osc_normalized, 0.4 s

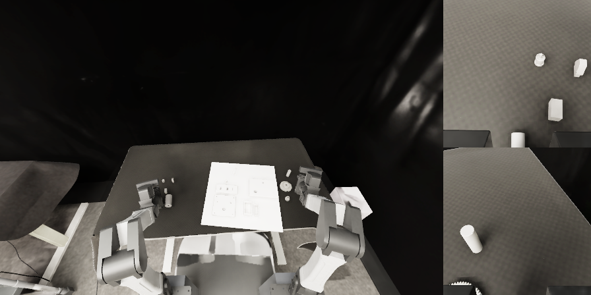R 439 -390 28, 78 -25 -57, -30 -95 0, 16. L 382 356 18, 74 21 -65, 27 -96 0, 12. Camera -58 20 865, 70 0 -72, -2 -100 -2

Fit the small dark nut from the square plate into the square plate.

[0.000, 0.000, 0.000, 0.000, 0.000, 0.000, 1.00, -0.005, -0.037, 0.218, 0.000, 0.000, 0.000, 1.00]
